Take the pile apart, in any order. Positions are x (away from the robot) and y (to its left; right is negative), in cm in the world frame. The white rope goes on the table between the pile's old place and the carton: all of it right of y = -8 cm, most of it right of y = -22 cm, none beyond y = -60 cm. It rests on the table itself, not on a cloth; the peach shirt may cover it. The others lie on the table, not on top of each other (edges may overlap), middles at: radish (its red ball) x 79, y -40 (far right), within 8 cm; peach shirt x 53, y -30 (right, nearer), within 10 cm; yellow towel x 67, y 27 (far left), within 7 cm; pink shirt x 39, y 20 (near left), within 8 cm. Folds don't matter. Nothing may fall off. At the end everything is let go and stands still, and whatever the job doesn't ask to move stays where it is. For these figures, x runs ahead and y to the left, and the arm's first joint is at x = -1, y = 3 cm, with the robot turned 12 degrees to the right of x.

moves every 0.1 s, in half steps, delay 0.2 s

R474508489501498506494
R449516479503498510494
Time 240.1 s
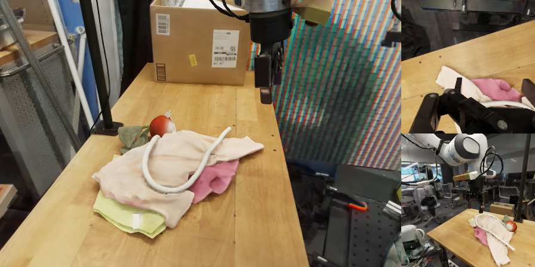C534 R544563382520598497459506409084e632461330

R423524467504496515487
R408532460503498517491
R405534458502498518493
R430526470501500513500
R429524472501502513490
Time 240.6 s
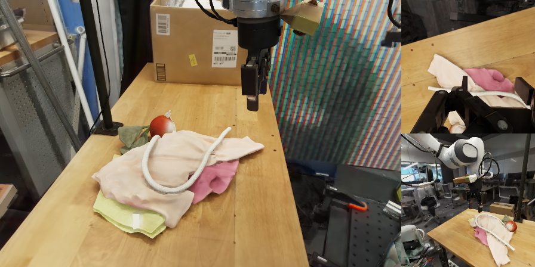C534 R532567378512599501462505408069e629461331

R423522470501502516491
R409524465502500518493
R426518470500500514500
R423520470501500513491
R416520470501500516491
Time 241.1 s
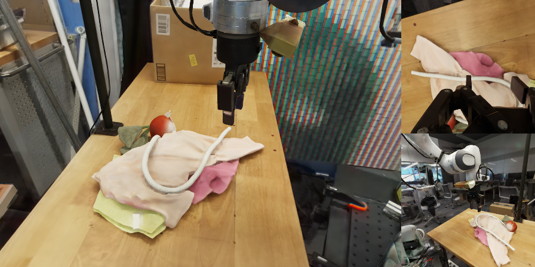C534 R520572372503600503463504407059e623461333

R404522466502500518494
R422518472501500513500
R420522471501500513490
R415522472501500516490
R404526469502500518493
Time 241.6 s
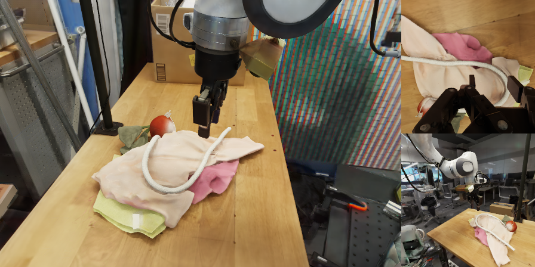C534 R508576367495600504464502407048e617462334

R424522476501500513500
R427532478501500508495
R429536482503500507495
R428540484504500508500
R433540484503500507500
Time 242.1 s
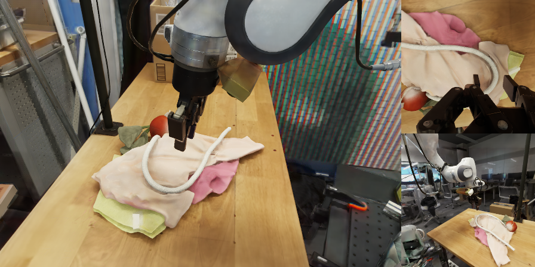C534 R496580361487599505465500406035e609464336

R448530490
R457526494
R462520498
R465518497
R468518497
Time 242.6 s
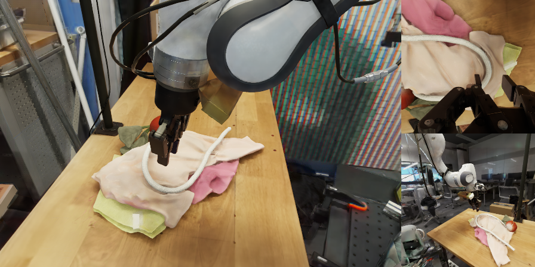C534 R489587359485599504466499406035e602466339

R471518496
R472516498
R474516499
R474514499
R477510501
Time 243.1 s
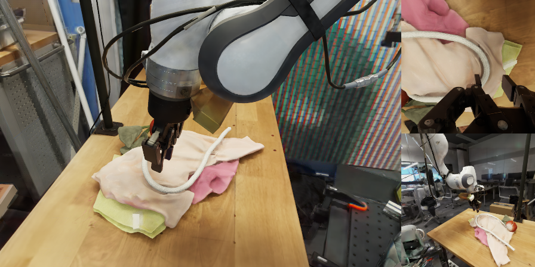C534 R486590358485599505466499406035e598468340

R480506501
R483502503
R483500503
R486498502
R486498502
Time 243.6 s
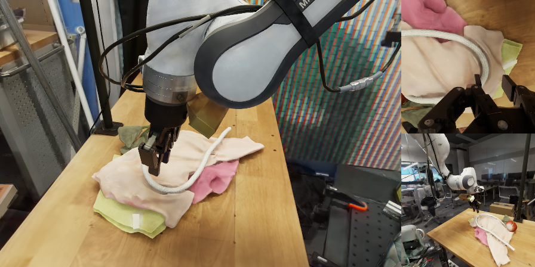C534 R485592357485599504466499406035e596469340

R489500502
R492502501
R494502501
hold
hold
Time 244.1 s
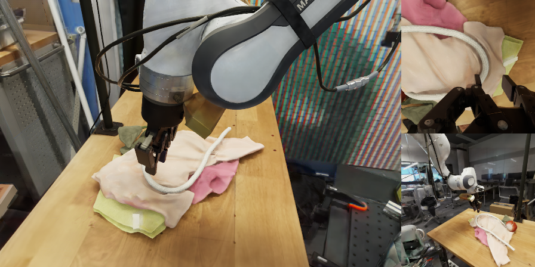C534 R483591357484599506465500406035e596469340

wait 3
R503524500
R501548498
R500570500500498500500
R500582500
R502578501
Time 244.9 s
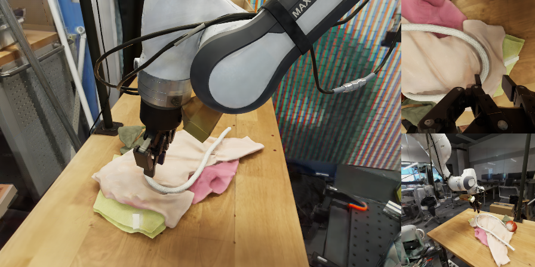C534 R482594357484598506465500406035e594470341

R501568506
R501548506
R500532507
R500516507502500501465
R500504507502500501465
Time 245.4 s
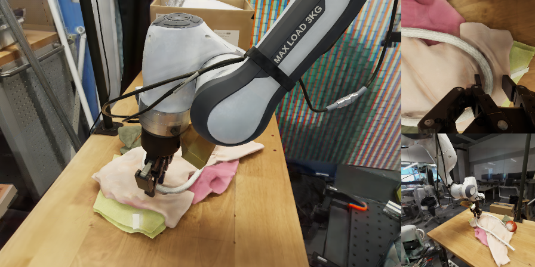C534 R482608357484599505466499406035e586474344

R501500506503500500468
R501498506503500500477
R501498506503500500486
R501498506500500500486
R501498506500500500486
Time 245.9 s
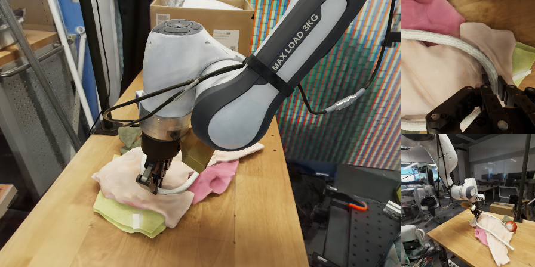C534 R482608357484599506467500406013e585475344

R502500504
hold
hold
hold
R503474500
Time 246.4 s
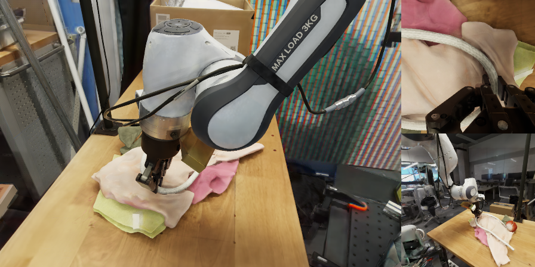C534 R482608358484598506466500406013e586475344

R503450500
R505410503
R510378507
R518356513
R523346516
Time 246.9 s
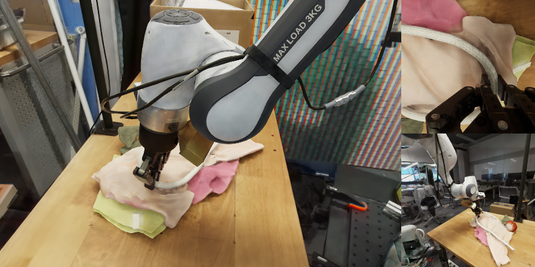C534 R480601359482598507466500406013e589473342

R528350520
R529356521
R527378517
R525396513496498495490
R519434504496498495490
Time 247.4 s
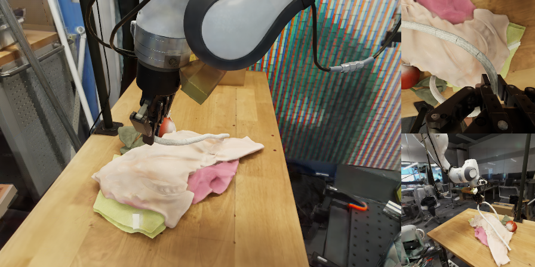C534 R481574364482598508465501406013e601467339

R515466496495498497490
R513490492495498497490
R511500491493498495490
R513500492493498495490
R512500494495496497490
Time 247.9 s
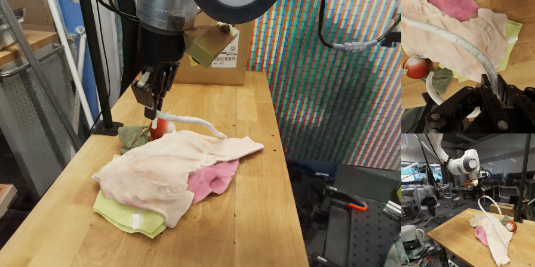C534 R482566366482598508465501406013e606465338

R509498494
R505496496
R505496496
R502496497
R501496498
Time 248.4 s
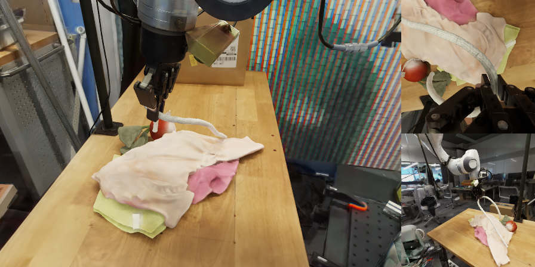C534 R484566365483598506467500406013e606465338

hold
hold
hold
hold
hold
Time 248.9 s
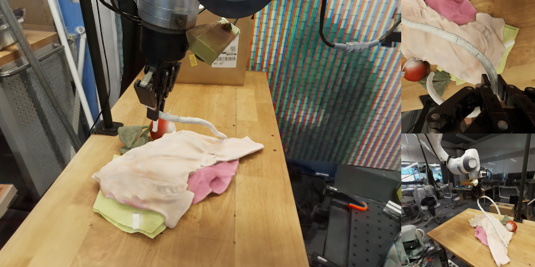C534 R484566365483598506467500406013e607464338

R508478520500506497490
R512454538498510496490
R519418567498514496490
R521390588498518496490
R526384606498520496490
R527388614495522497490
R523418609495520497490
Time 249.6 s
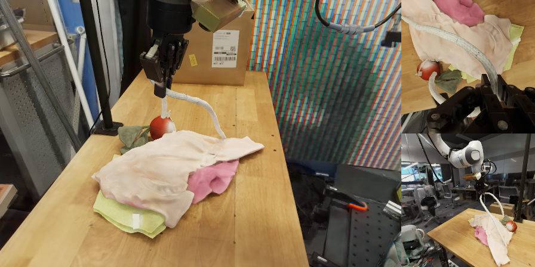C534 R488552376487599506459500409013e610464338

R518444603495518497490
R514464595496516495490
R504482571498512496490
R501492574498510496490
R501500582498510496490
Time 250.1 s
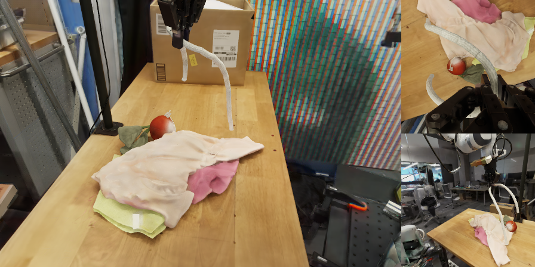C534 R495539394489599505448499414013e612464340

R506502595496512495490
R503504583498510496490
R501506586497510498490
R502508587497512498490
R505508597498512496490
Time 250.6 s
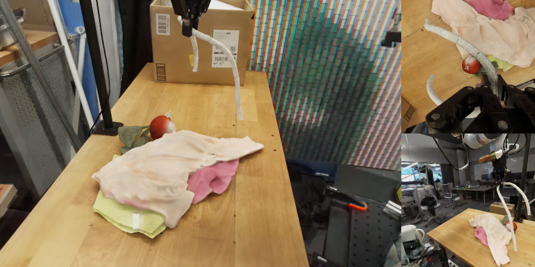C534 R499538408491600505443499418013e609465344

R503508583498510496490
R502508587498510496490
R503510590498512496490
R506510599498512496490
R501510586498510496490
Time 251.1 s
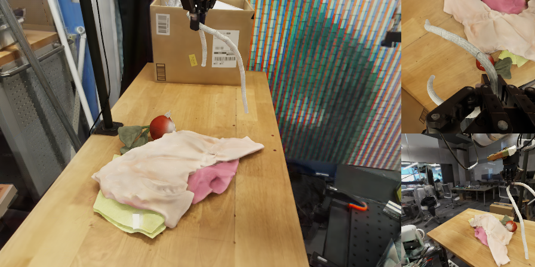C534 R503538422493600504438499422013e606467349

R501510589498510496490
R503510593498512496490
R506510602498512496490
R502512587498510496490
R501512592498510496490
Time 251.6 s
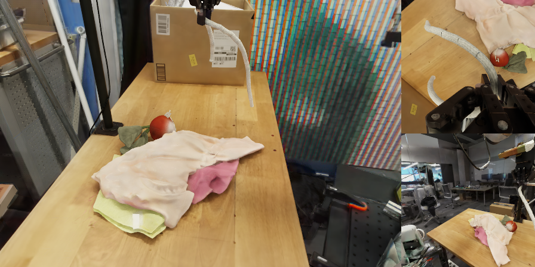C534 R508538436495600502432498426013e602470355

R502512594499512494490
R505512604501512496490
R503512590501510496490
R500520593501512496490
R499528595499514494490
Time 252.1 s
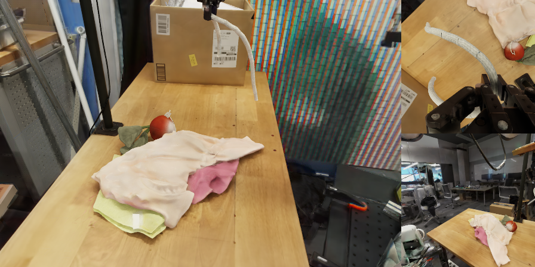C534 R512538449497600501428498431013e598474362

R499534605499516494490
R495532590499514494490
R483554573501512496490
R471574558502508497490
R464592548502506497490
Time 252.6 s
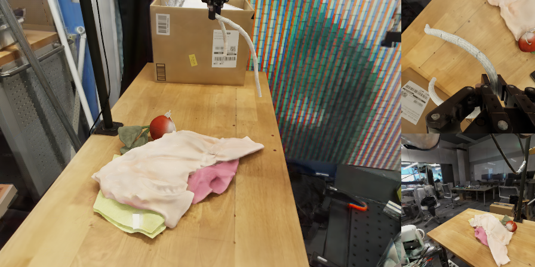C534 R515541463499600499423498436013e593481371

R467576540504506498490
R462580530506506499490
R457582519507506500490
R453592508507506500490
R457582502507506500490
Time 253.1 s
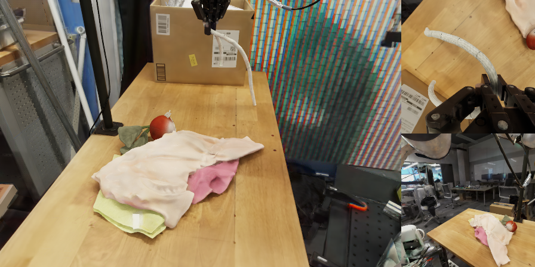C534 R512555468500600497423498437013e588488377

R457588494506506499490
R460592491506506499490
R458600490506506499490
R464586492506506499490
R464590492507506500490
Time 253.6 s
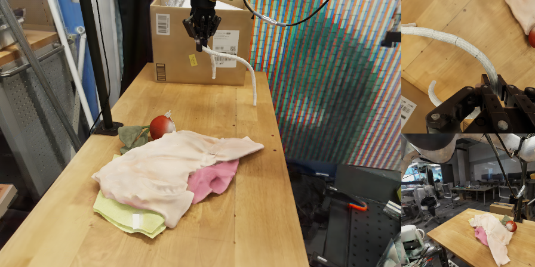C534 R505568465500600497423498437013e585492377

R463594491507506500490
R460602487507506500490
R467588491506506499490
R465590490506506499490
R464592492506506499490
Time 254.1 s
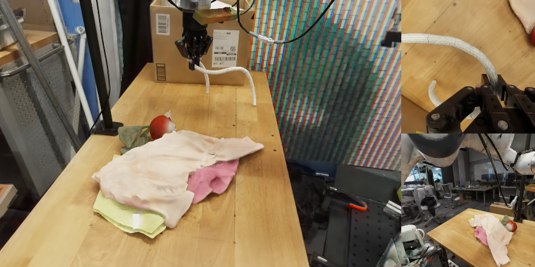C534 R500582462500600497423499437013e582495377

R459602488507506500490
R465588490507506500490
R464592489507506500490
R464594489506506502490
R462598488506506502490
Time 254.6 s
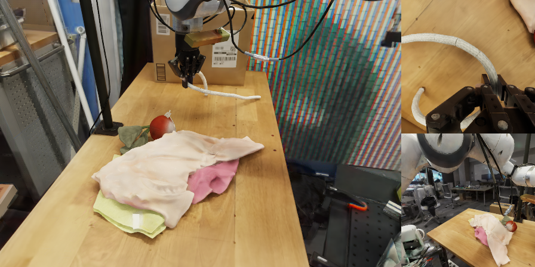C534 R495596459501600497422499437013e578500378

R469584493504504501490
R472580495506504499490
R472572498507504500490
R473564500507506500490
R474554502507506500490
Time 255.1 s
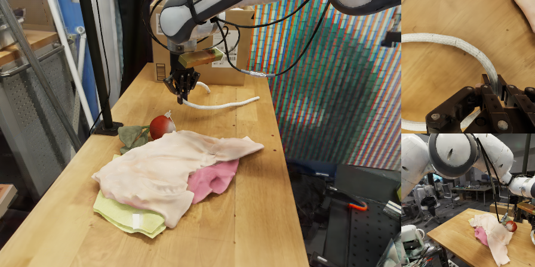C534 R492608456501600497422499437013e575505379

R478550504507504500490
R478546507506504502490
R480542508506504502490
R480542508506504502490
R477540508506504502490
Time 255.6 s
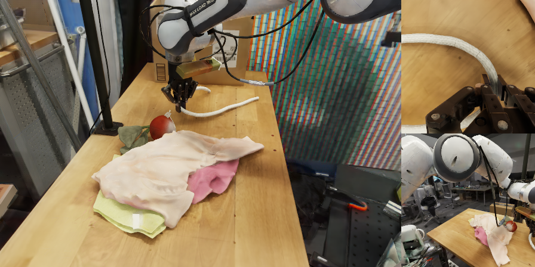C534 R490614455501600497422499437013e573508379

R477540508506504502490
R477540508506504502490
R480534508506504502532
R480530508507504500532
R481524509507504500531
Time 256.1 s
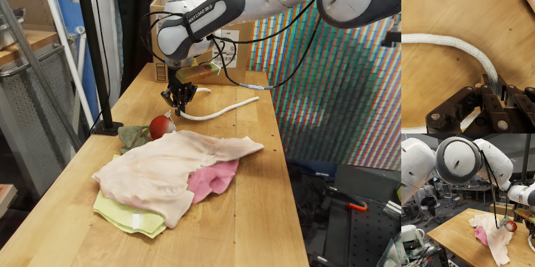C534 R490618455501600497422499437014e572509380

R481522509507504500522
R483522507507504500514
R484522508507504500505
R487522508506504499500
R493516507
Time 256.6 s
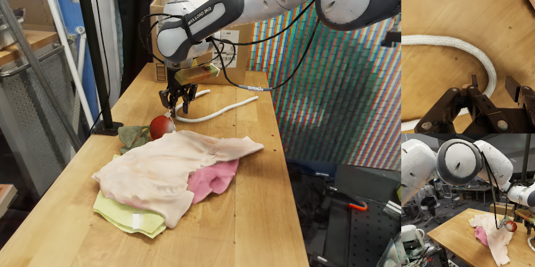C534 R488619455500600498422499438045e572511380

R499508509
R501500508
R504494508
R505494503
R504496501
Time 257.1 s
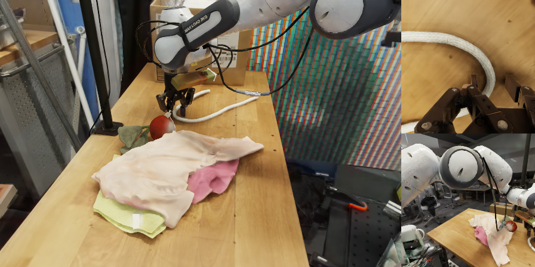C534 R487621455500600500421500439045e570513380

R507498497
R505498496
R505498496
R503498495
R503498495
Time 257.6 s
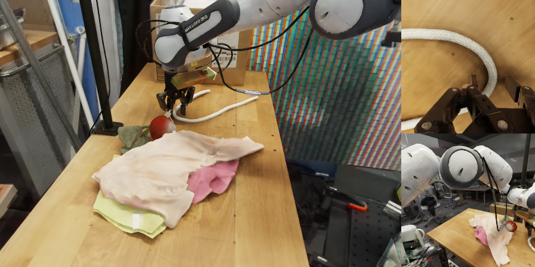C534 R487621456500600500421500439045e570513380

R503498495
R503498495
R503498495
R503498495
R503498495
R503498495
R502498497
R502498497
R502498497
R502498497
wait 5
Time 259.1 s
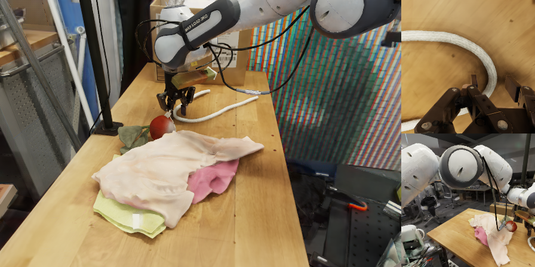C534 R488621456501600500421501439045e571513380

hold
hold
hold
R498470503500500503510
R498438503500500503510
R499392502500496503522
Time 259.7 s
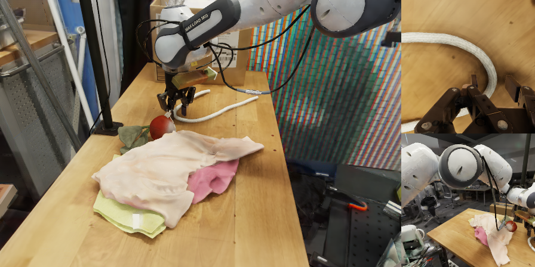C534 R488621455501600500421501439048e571511379

R503358500502494501515
R504346488502478504527
R502350477504462508518
R499400446504456508511
R496448422503456507500
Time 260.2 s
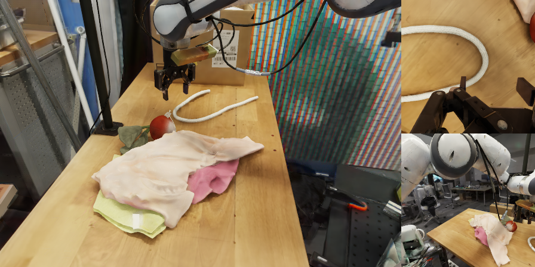C534 R486600456498600502424500435078e574504377

R495484406504458505500
R489506401507460507500
R487512408507464507500
R490510417507468507500
R493504434507472507500
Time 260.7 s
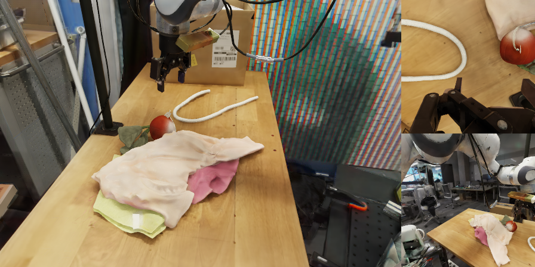C534 R484590441494600503441499419084e580491370

R497500459507478507500
R498498472505482506500
R498498479504484508500
R495498482504486508500
R492498484505488506500
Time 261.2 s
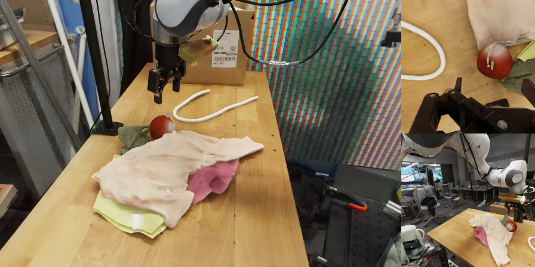C534 R482591429492600504453499412084e582485364

R492498487504488505500
R490498490504488505500
R489498492504490505500
R489498495505490506500
R490498498505492506500
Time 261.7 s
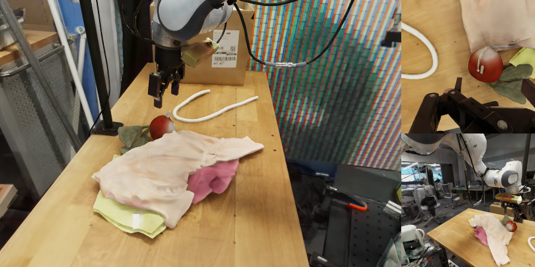C534 R482591423490599504458499409084e584482362

R490498503504492505500
R491498509504494505500
R492496511504496505500
R491496513504496505500
R491496513504496505500
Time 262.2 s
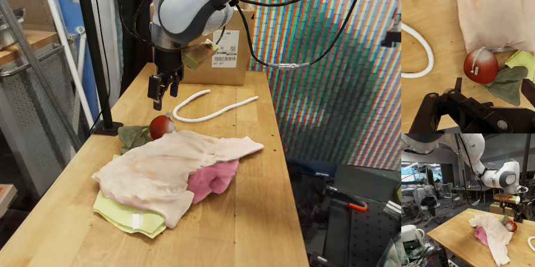C534 R482591421490599504460500408084e584482361

R494498513
R496500509
R498502506
R498502503
hold
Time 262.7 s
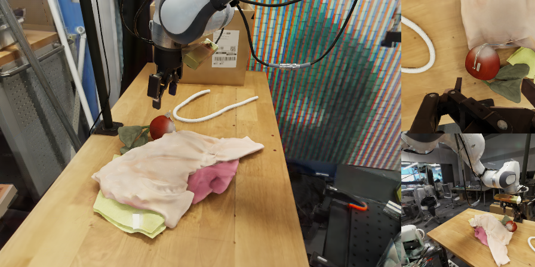C534 R481591423488599506462501407084e584482361

hold
hold
hold
hold
hold
hold
